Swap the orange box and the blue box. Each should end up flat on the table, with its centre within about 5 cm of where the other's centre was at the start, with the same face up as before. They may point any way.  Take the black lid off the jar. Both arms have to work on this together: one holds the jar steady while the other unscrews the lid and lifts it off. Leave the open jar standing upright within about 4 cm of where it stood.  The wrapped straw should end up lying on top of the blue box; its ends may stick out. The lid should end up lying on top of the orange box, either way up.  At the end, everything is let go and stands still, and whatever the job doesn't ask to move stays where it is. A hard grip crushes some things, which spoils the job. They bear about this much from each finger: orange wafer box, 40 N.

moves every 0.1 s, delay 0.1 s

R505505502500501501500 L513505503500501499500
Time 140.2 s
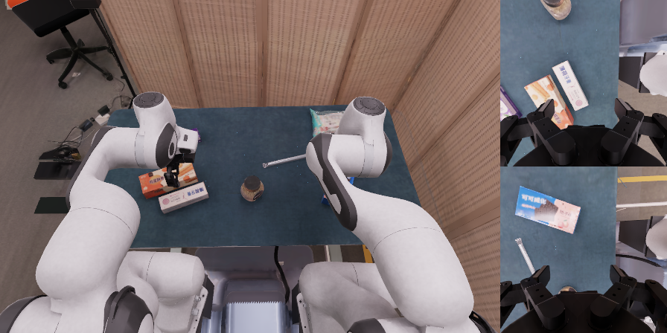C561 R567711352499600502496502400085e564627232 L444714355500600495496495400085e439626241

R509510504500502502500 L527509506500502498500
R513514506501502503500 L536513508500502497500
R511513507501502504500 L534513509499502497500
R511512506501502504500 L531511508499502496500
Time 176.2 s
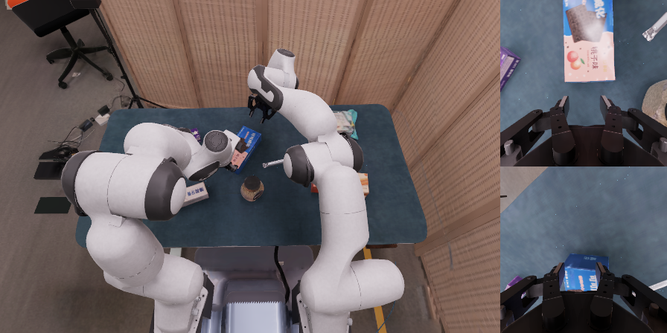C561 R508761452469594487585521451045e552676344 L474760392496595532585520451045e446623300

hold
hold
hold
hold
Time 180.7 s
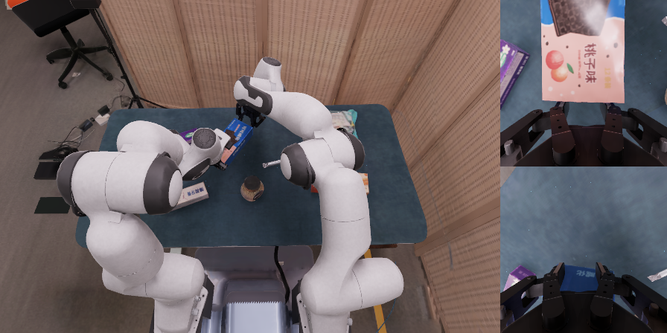C561 R494760441469595490582521446045e548663338 L463761394496595531582521446045e443623301

R472501481499505500500 L471495494502505499500
R473501481499505500500 L471495494502506498500
R474501482500505500500 L473495495501506499500
R474501482500506501500 L473495495501506499500
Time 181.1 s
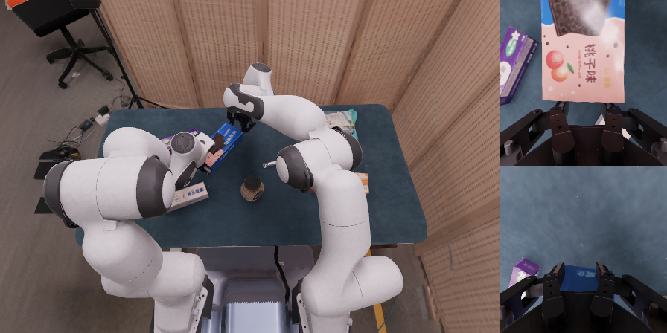C561 R484760434469595492578520440045e545659335 L449761390499595531578521440045e441622297

R473501481500506501500 L472495495501506499500
R473501481499505501500 L472495495502506499500
R472501481499505501500 L471496494502506499500
R471500480499505501500 L469495494502506499500
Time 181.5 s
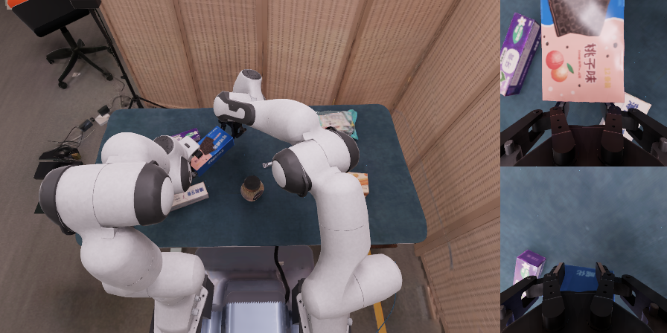C561 R475760428468595494573520435045e541655332 L437761386502595531573520435045e441621294

R471501480500506500500 L470495494501506499500
R473500481500506500500 L472495496501506499500
R473501482500506500500 L472496496501506499500
R473501481500505501500 L473496495501506499500
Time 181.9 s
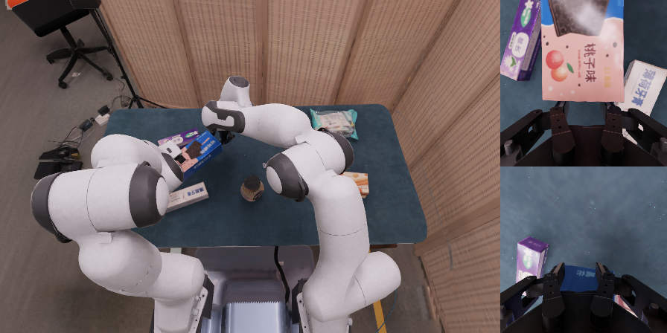C561 R464760421468595497567520429045e537653328 L423760382504595531568520429045e439620291

R472500481500505501500 L472496495501506499500
R472500481500506500500 L473495495501505499500
R472500481500506500500 L473496495501505499500
R472501482500506500500 L473496495501506499500
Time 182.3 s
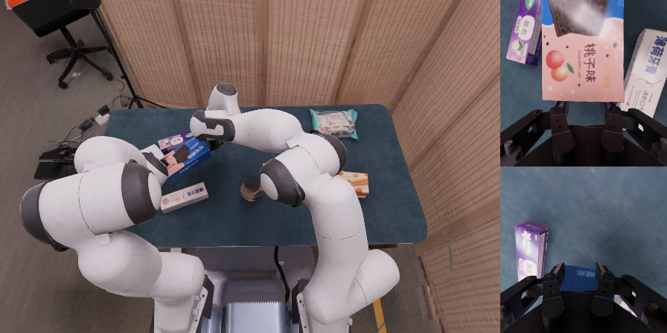C561 R453759414467595499562521424045e533652325 L409760379506595531562521424045e436620290

R472502482500505500500 L474498496500506499500
R472503482500505500500 L474500496500506499500
R474512483500505500500 L477510496500506499500
R477521485500505501500 L480518497500505498500
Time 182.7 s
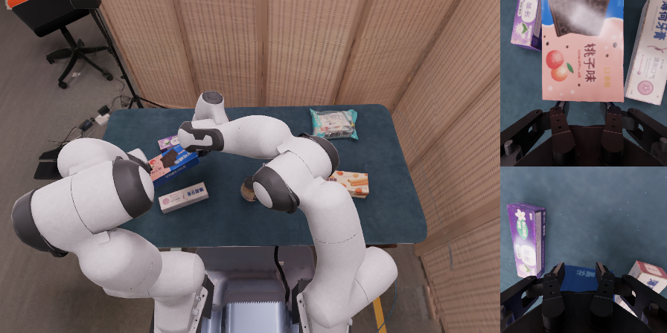C561 R443760407468595501556520420045e528652322 L396760375508595530556521420045e433621291

R485530492500503501500 L490526501501503499500
R491530497 L498528504
R496518499 L504518504
R495514499 L503514504
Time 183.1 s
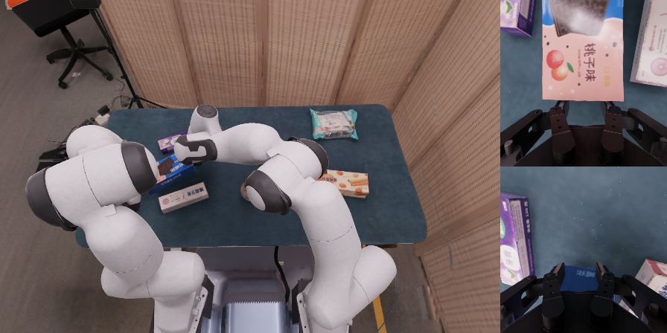C561 R439771404468595502553520418045e524656323 L391771373510595530553520418045e432624303

R495513499 L504512503
R496519498 L505517502
R496515500 L505513504
R496508500 L504507505
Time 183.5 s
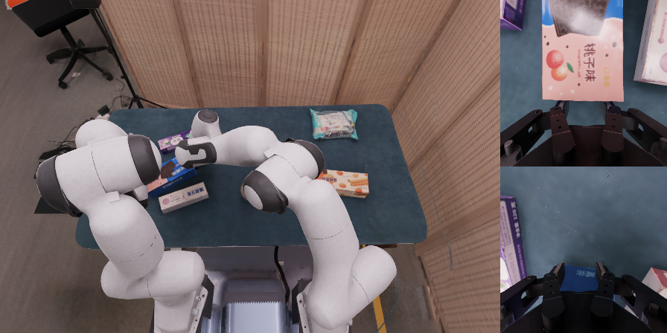C561 R438778404468595502553520418045e523660325 L391777373510595530553521418045e431627310

R496506499 L504506503
R496507498 L505506503
R499504500 L502503502
R501500502 L500500500
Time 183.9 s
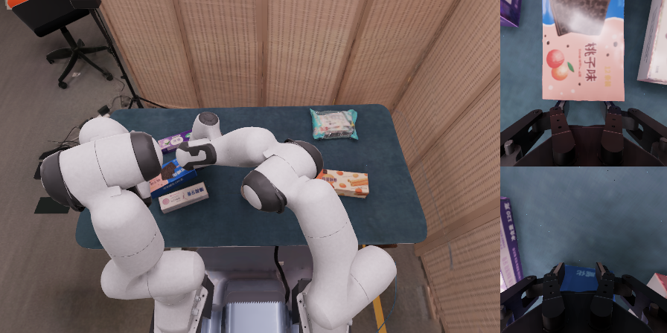C561 R438780404468595502553520418045e523662326 L390780374509595530553521418045e431629313

R504500503 L498500498
R506501504 L496500497
R504501503 L497499498
R503501501 L499499499
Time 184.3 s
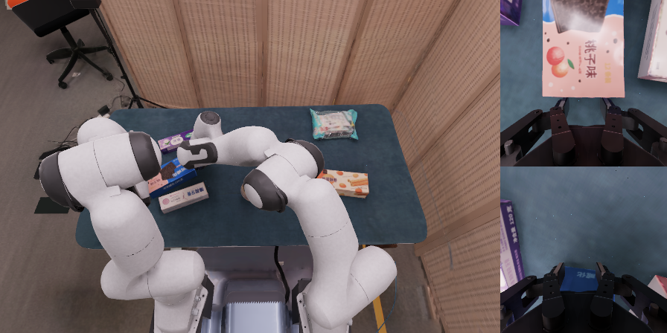C561 R439780405467594502553520418045e523662326 L389780373510595531553521418045e430629313

L500499499
R502501501
R502501501
R502501501
R502501501
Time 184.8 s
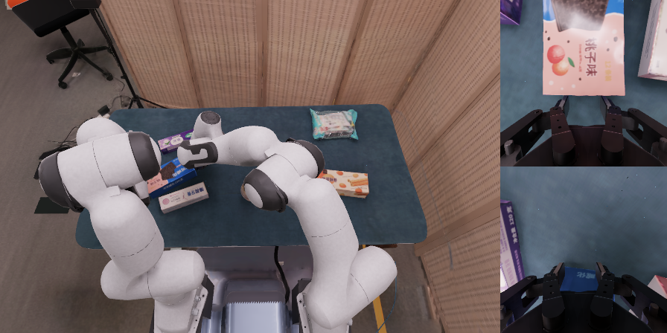C561 R439780405467594502553520418045e523662326 L389780373510595531553521418045e430629313

hold
hold
hold
hold
R504483500501501499540 L499479496500500500540
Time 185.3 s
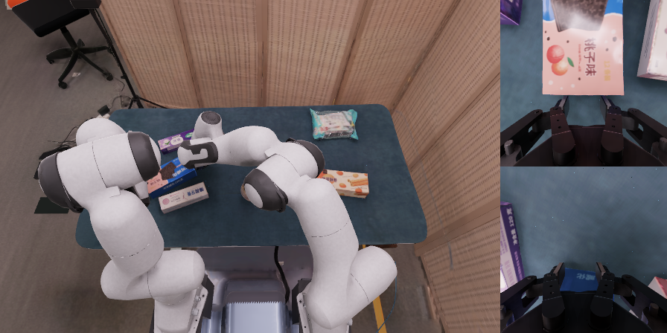C561 R440780405467594502553520418045e524661326 L389779373510595531553521418045e430628311

R508466499501501499540 L497458491500500500540
R513455496500501499536 L506449487501501497537
R516459493498501499527 L518458485500502494529
R521474492498504498518 L528481491500503491521
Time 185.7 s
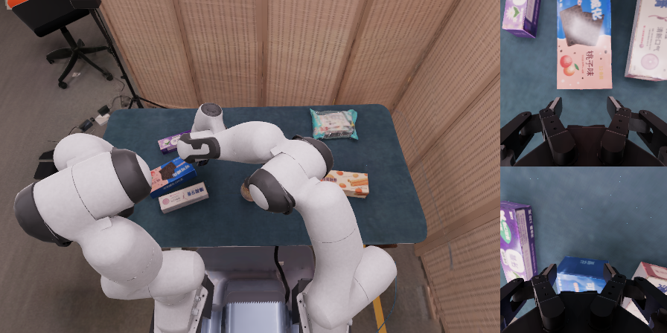C561 R443766404468595503552521417071e527652321 L391764370514594532552521417068e431622294

R522481489498505497509 L531493497501504491513
R523488486499506496500 L534502498501504490500
R522490485499507496500 L535501499502503491500
R523493485499507496500 L535498499503504490500
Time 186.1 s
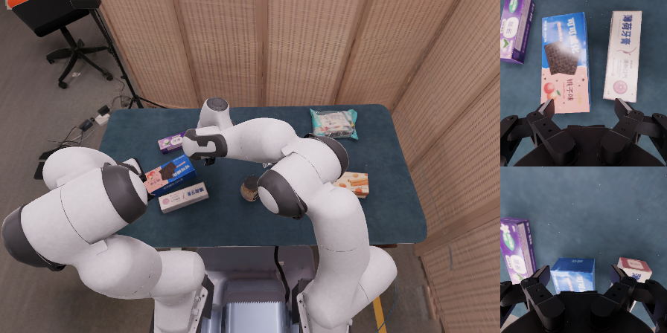C561 R452758400471596503546517413085e532643315 L404761368528590532550515415085e431620284

R523493486499507496500 L534500497503504490500
R523493487499507496500 L533500498502503490500
R523492487499507496500 L534500500502503490500
R523492486498507496500 L535500499502504490500
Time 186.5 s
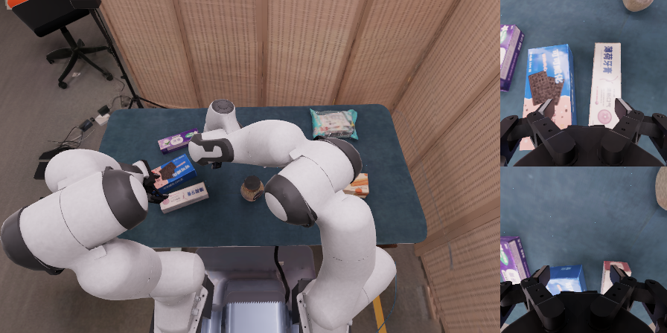C561 R461755395477597504537513408085e535637309 L419760367543584533547511412085e432619283

R524492486498507496500 L534499499502504490500
R523492486498507496500 L533500499502503491500
R523493486499507496500 L534501499502503491500
R523493485499507495500 L534502499502503490500
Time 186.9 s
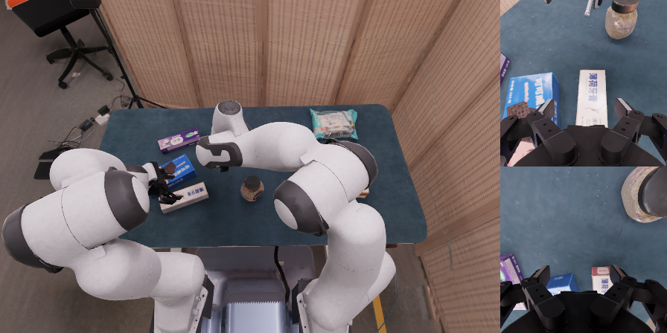C561 R471752390482598504527509404085e539631303 L433760366557576533543507410085e433619284

R523493486498507495500 L534501499502504490500
R523494486498507496500 L533501500502504491500
R524495487499507496500 L534501500502503491500
R525497485499507496500 L534501499502503490500
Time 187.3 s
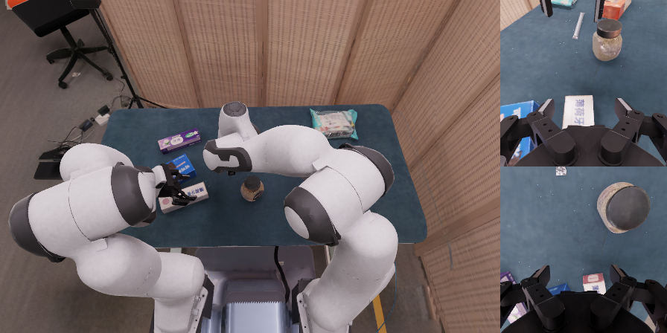C561 R481749384488599503517505402085e544627297 L448759366569566531538504408085e434620288

R524498485498507496500 L533501498502503490500
R523499486498507496500 L533502499502504490500
R524500486499507496500 L534503500502504491500
R522499486499506496500 L530505501502503491500
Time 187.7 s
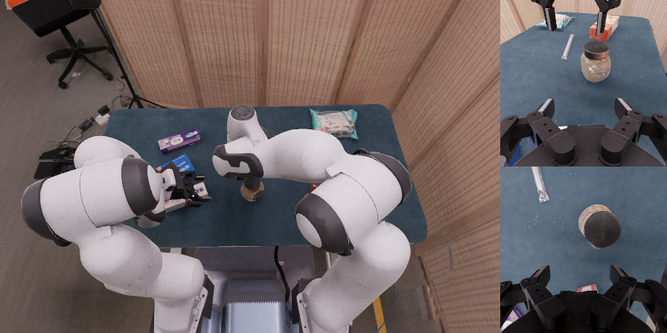C561 R491748378493600502507502400085e549624292 L463759365579554529533502406085e435621294

R519499489499505496500 L525506501501502493500
R515499493499504497500 L519506501501502494500
R508500497500503498500 L511504502501501497500
R508500496 L508504502501500497500
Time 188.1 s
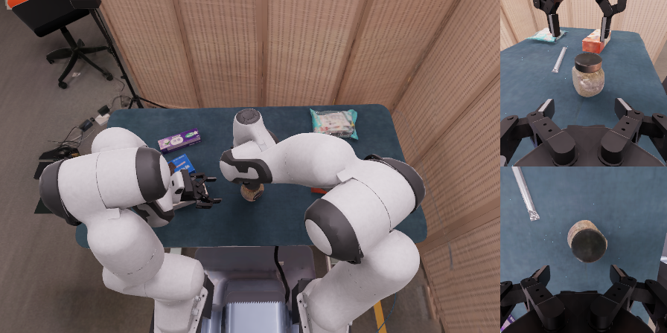C561 R498748374497600501500501400085e552622288 L472761364585545526529500404085e437624303

R507500497500502498500 L509505501501500497500
R508500496500503498500 L511506500500501497500
R507499498 L508506502500501498500
R506499497500501499500 L506503503
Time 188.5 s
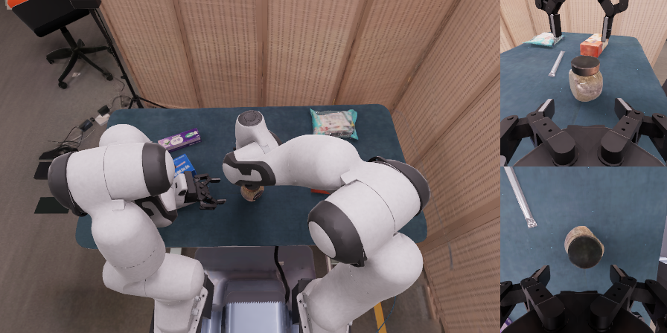C561 R500748373498600501497501400085e553622287 L476762364588541526528500404085e438625307

R507499497499501499500 L506504502501500498500
R506500497499502498500 L507505501
R505499498 L507505501500501498500
R503499499 L504503502
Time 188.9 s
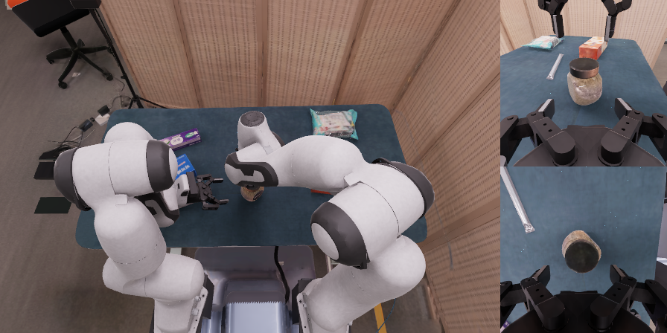C561 R503748371499600500495500400085e554621286 L479763364589538525527500404085e439627310

R502500500 L501501502
L499502501
hold
hold
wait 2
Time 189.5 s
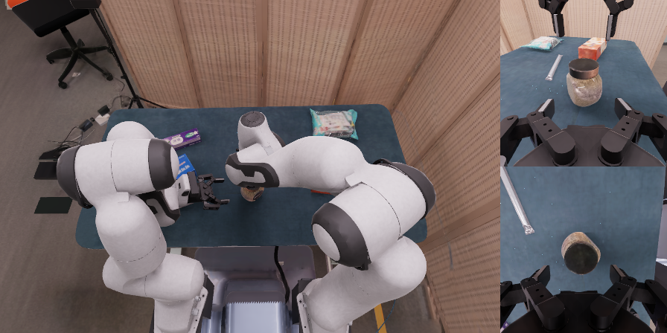C561 R503748371500600500495500400085e554621286 L479763364589538525527500404085e440627311

hold
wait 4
R500509499 L508505502
R500519498500501500500 L516510504
R500525499 L520513504
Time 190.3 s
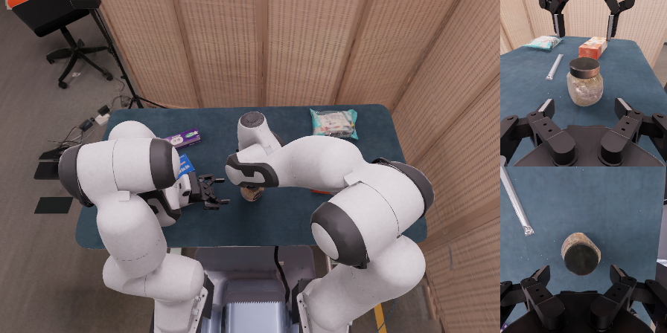C561 R503750371501600499494499400085e554622287 L481765365589538525527500404085e440628313

R499521499 L516510504
R499513500500501501500 L510506504
R499506499 L506503502
R500507500 L506504502
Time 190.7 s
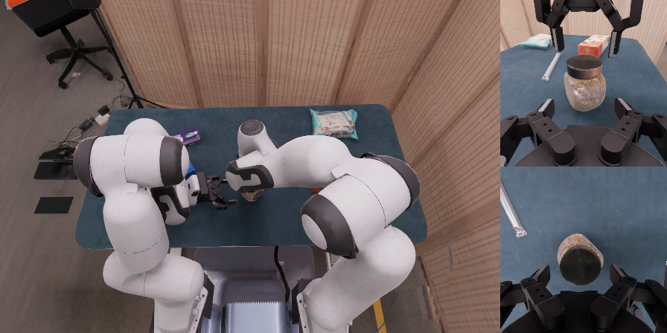C561 R503758371501600499493500400085e550623291 L487769366589538525527500404085e444631317

R499507499 L506503502
R499509499 L507504501
R499508500 L506504501
R500507500 L506504501
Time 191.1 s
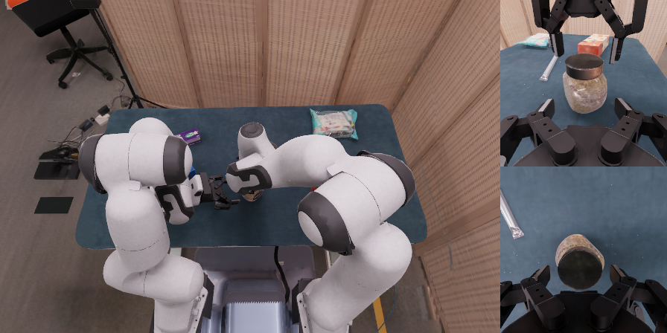C561 R503761371501600499493499400085e549624293 L489770367589538525527500404085e445632319

R500507500 L506503502
R500506499 L505503501
R499503499 L502501501
hold
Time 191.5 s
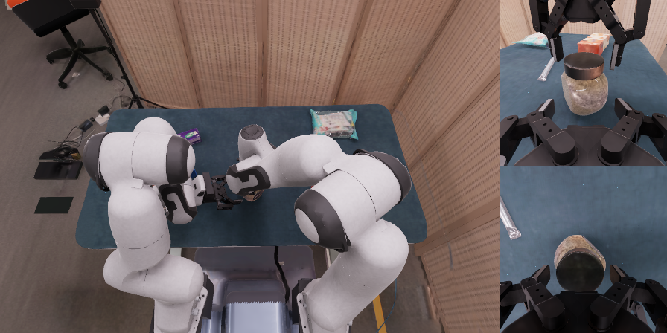C561 R503763371501600499493499400085e548625294 L491771367589538525527500404085e446633320

hold
hold
hold
R500500500500500500460
R501500500500500500460
